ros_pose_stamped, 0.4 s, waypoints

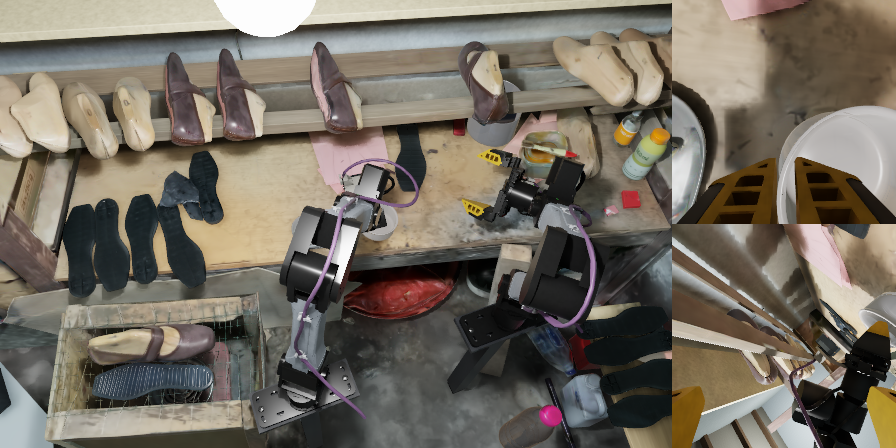R 264 -257 176, 80 57 -19, -50 45 -74, 92. L 333 -22 39, 44 -18 -88, -17 -98 12, 6. Camera -264 261 1104, 49 -18 -86, -35 -94 0
right_pose: {position: {x: 0.2644, y: -0.2568, z: 0.1755}, orientation: {x: -0.518, y: 0.573, z: -0.073, w: 0.630}}
right_gripper: {position: 0.0921}
left_pose: {position: {x: 0.3333, y: -0.0225, z: 0.0394}, orientation: {x: 0.967, y: -0.068, z: 0.234, w: 0.077}}
left_gripper: {position: 0.0064}

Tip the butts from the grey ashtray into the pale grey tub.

right_pose: {position: {x: 0.2645, y: -0.2569, z: 0.1757}, orientation: {x: -0.517, y: 0.574, z: -0.074, w: 0.630}}
right_gripper: {position: 0.0930}
left_pose: {position: {x: 0.3333, y: -0.0225, z: 0.0414}, orientation: {x: 0.967, y: -0.066, z: 0.234, w: 0.081}}
left_gripper: {position: 0.0340}
